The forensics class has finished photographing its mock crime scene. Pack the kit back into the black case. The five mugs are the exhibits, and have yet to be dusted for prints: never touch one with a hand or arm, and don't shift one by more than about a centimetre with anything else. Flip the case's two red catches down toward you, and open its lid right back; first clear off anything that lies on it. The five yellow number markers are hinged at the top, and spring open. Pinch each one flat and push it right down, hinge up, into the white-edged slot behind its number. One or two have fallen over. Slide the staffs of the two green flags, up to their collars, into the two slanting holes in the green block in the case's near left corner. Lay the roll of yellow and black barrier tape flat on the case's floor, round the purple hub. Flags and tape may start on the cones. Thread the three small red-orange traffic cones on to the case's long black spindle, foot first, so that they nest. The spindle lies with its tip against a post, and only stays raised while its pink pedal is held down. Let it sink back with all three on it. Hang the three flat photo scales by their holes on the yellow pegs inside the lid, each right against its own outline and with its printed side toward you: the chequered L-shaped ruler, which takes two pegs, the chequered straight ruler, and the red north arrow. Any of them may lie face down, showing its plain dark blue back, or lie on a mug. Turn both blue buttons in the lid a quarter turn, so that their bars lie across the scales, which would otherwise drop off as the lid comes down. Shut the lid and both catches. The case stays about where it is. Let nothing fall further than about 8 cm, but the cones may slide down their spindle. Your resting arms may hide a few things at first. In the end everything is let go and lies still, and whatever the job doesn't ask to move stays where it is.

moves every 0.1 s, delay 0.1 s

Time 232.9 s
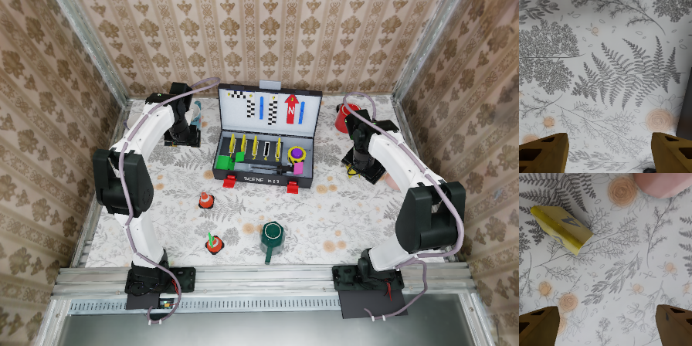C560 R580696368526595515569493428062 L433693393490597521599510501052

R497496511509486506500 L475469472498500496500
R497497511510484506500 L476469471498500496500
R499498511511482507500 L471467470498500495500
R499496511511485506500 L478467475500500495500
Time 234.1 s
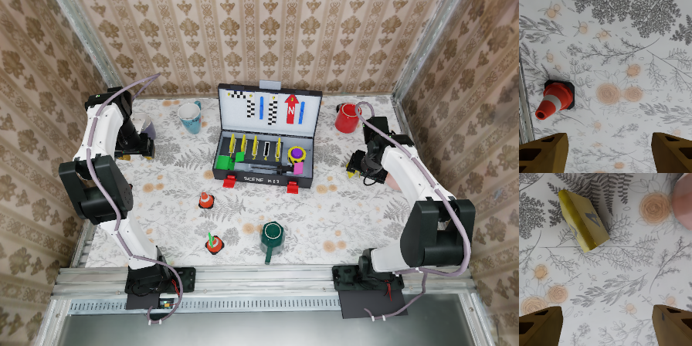C560 R583700368512595528592500460057 L400691378491600503599509510052

R499492518518478501493 L476498475500499494500
R498491519518478500500 L484504477500501494500
R498490519519478499500 L487509481501501494519
R497490520519479499500 L488511487503501494519
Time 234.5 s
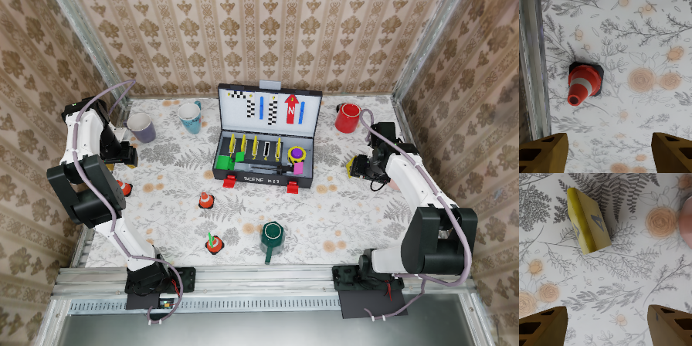C560 R584701369508593535597500476051 L389695370494600497599507514061

R498490519518481499500 L489511492504501495510
R498488519517484500500 L494508497505501496500
R497487518517486500500 L497507499505501496507
R497487517516488500500 L499507500504501495507
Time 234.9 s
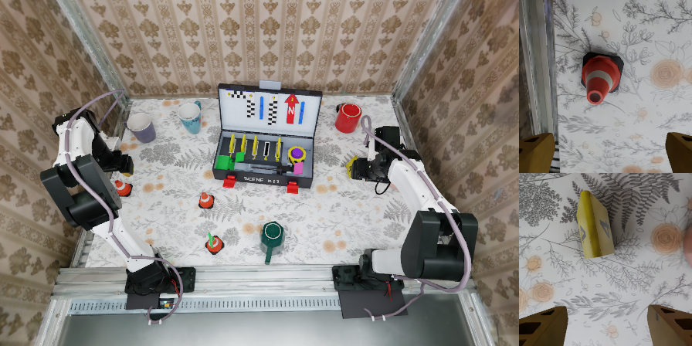C560 R584702370505592540599499489051 L383699367495600497599506514074

R496487516516490500500 L499506499503500495500
R497487516515491501500 L500505499503500495500
R497487515515492501500 L502504498503500496500
R498486515514493502500 L504502499504500496500
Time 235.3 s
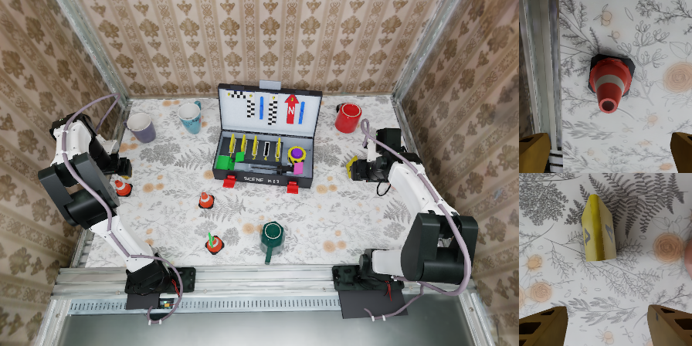C560 R584702370504590542600498496051 L380702366496600496599505515077

R497486515514494502500 L504502499504500496500
R497486515513495502500 L503502499504500496500
R497486514513496502500 L504502499503500495500
R497487513513496502500 L506500499503500495500
